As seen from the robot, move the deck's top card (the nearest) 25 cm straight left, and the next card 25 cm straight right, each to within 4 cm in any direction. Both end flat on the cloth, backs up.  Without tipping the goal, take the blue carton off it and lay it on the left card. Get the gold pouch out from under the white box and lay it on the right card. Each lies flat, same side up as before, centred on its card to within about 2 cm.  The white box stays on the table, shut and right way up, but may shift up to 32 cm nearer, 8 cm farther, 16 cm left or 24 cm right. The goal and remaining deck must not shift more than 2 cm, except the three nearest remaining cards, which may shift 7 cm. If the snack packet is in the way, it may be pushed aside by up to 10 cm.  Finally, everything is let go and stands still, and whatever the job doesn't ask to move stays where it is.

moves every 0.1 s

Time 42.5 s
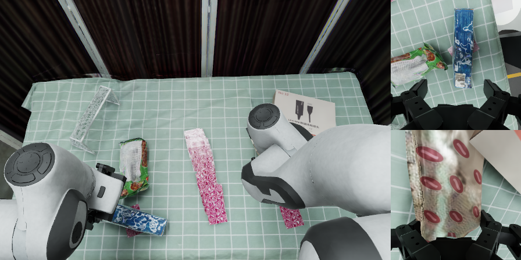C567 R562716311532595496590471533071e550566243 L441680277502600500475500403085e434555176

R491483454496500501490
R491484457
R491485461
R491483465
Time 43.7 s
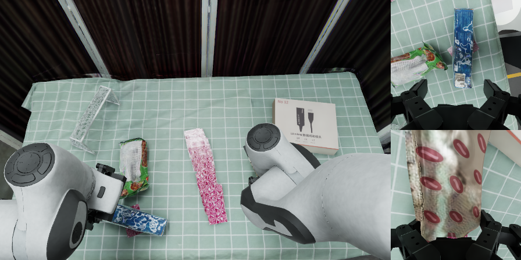C567 R558713296531595494590473534071e551561232 L441680276502600500475500403085e434555176

R498487485
R498488486
R498488487
R498488487
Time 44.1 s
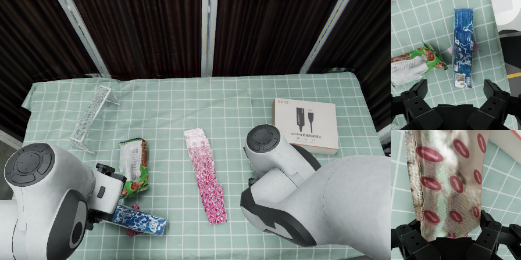C567 R558712295531595494590473534071e551560232 L441680276502600500475500403085e434555176

R498489489
R499490493
R500493497
R501497499
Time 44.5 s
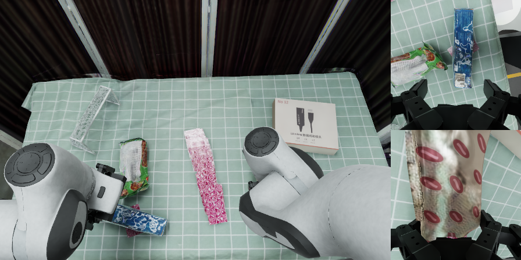C567 R557709292532595493590472534071e551558227 L441680276502600500475500403085e434555176

hold
R501503501
R501503502
R501503502
R501503502
R501503502
R501503502
R501503502
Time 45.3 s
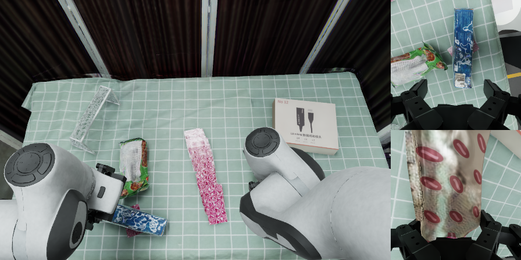C567 R557709292532595493590472534071e551558227 L441680276502600500475500403085e434555176

R500503502
R499502503
R499501504
R499500503
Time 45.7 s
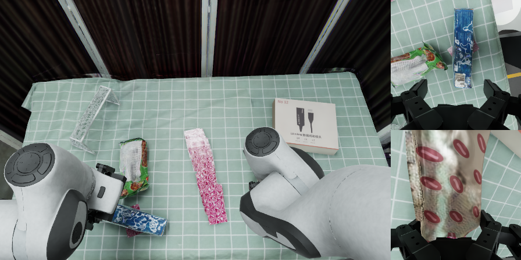C567 R557710292532594493590472534071e551558227 L441680276502600500475500403085e434555176

R499500502
hold
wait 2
R501499493502504500490
R503498486503508500490
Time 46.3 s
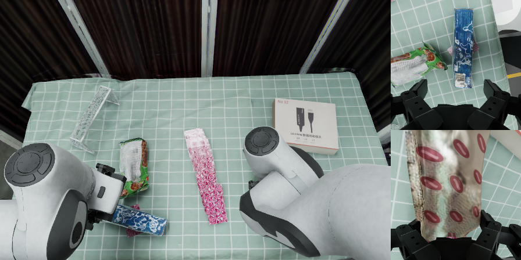C567 R557710292532594493590472532071e551558227 L441680276502600500475500403085e434555176

R507496474504515499490
R509494463505519499490
R511492456507522498490
R512491453508523498490
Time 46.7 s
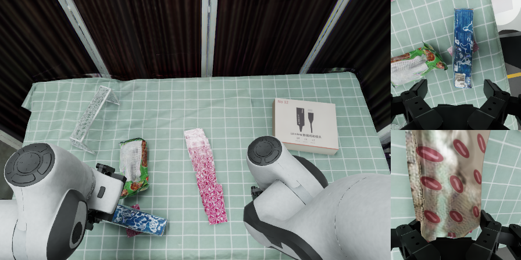C567 R560711284533594490594468514071e552557225 L441680276502600500475500403085e434555176

R512491452508524498490
R511491452508524499490
R510492453508525499490
R509493455508523499490
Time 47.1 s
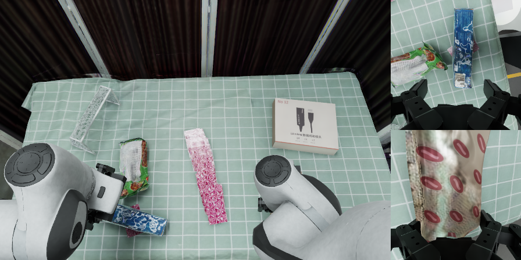C567 R564710272534593488593465489071e554555217 L441680276502600500475500403085e434555176

R506494465507517500490
R504500472506513500490
R502505479506511501490
R501509482505509501490
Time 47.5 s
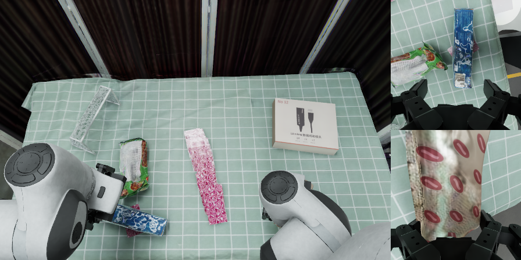C567 R565710265534593488590464476071e556554213 L441680276502600500475500403085e434555176

R500511486503507501490
R499512490502504501490
R499512494501503502490
R499513495
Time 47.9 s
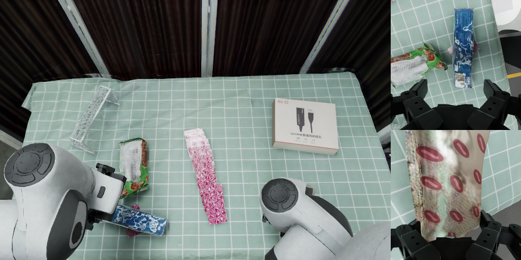C567 R566713263534593488589464471071e556555215 L441680277502600500475500403085e434555176

R499513496
R500513498
R500510499
R500507500
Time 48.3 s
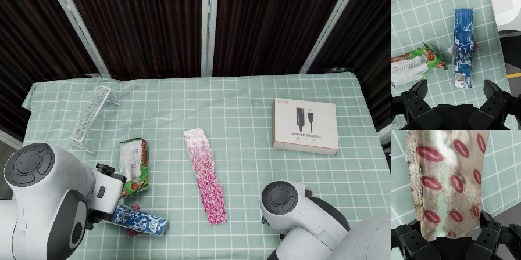C567 R566716262533594488589465470071e556556219 L441680277502600500475500403085e434555176

R500505500
R500503500
R500502500
hold
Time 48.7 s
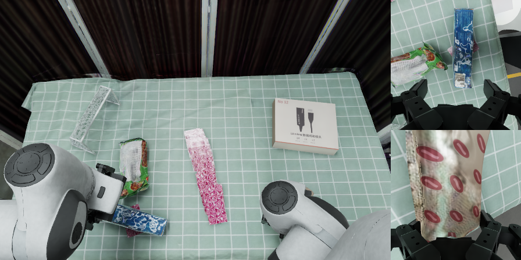C567 R566717262533594488589465470071e556556221 L441680276502600500475500403085e434555176

hold
hold
hold
hold
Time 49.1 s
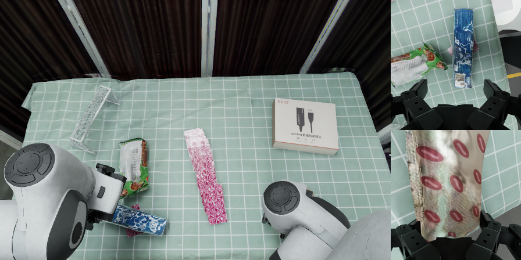C567 R566717262532594488589466469071e556556221 L441680276502600500475500403085e434555176

hold
hold
R498500499500500499514
R498500499500500499514
R499500499500500500514
